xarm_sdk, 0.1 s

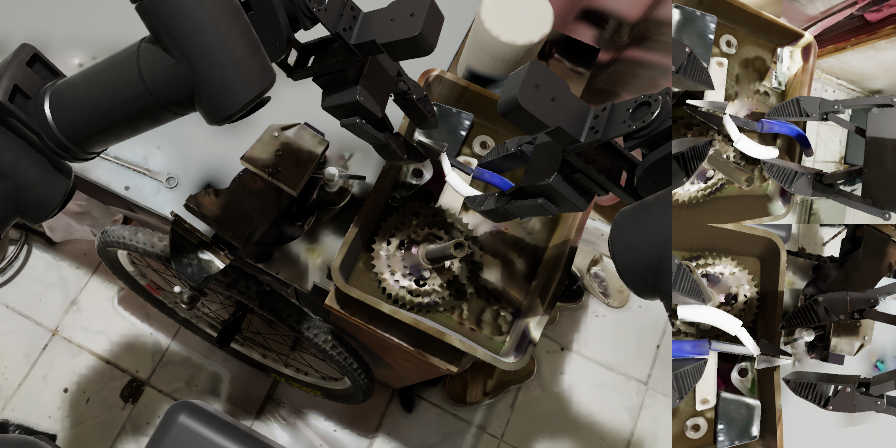R 538 -149 956, -4 47 -88, 100 7 0, 44. L 551 -56 968, 11 -66 -74, -99 -17 0, 41. Camera 233 -100 1569, 28 13 -95, 46 -89 1
right.set_servo_cartesian([538.4, -148.5, 955.8, -179.8, -28.1, 93.9])
right.set_gripper_position(394)
left.set_servo_cartesian([551.1, -56.5, 967.9, -179.9, -42.4, -80.5])
left.set_gripper_position(365)

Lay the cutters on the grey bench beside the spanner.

right.set_gripper_position(0)
left.set_servo_cartesian([551.6, -63.3, 959.8, -180.2, -42.3, -80.4])
left.set_gripper_position(376)
